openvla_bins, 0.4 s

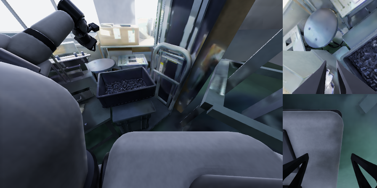R 254 469 614, -1 69 72, 100 1 1, 89. L -331 -308 536, -15 4 99, 86 50 11, 21. Base. Camera 505, 1 -70 -72

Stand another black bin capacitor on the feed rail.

128 128 128 128 128 128 252 156 144 149 99 146 144 64 128 128 128
